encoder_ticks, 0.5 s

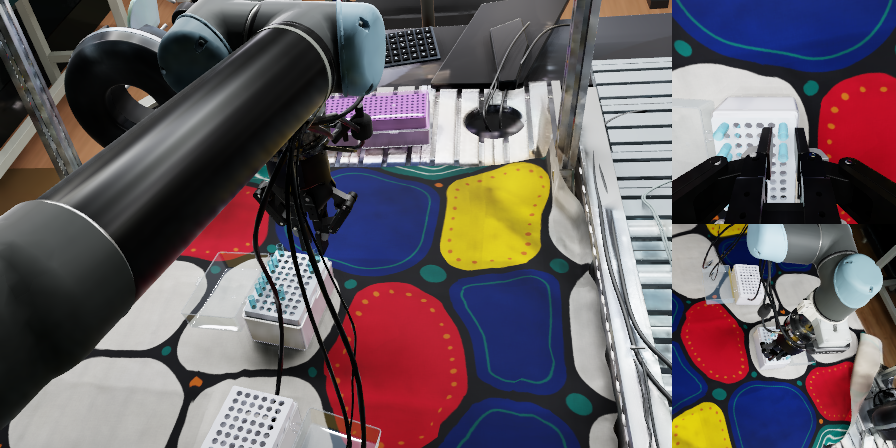R joints -13 -66 76 -99 -89 0, 661 -35 98, 0 0 -100, -19 -98 0, 20. Camera -1 -248 738, 72 20 -66, 14 -98 -13
1902,1302,2911,918,1030,2051,20

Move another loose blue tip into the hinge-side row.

1903,1304,2929,897,1030,2051,0
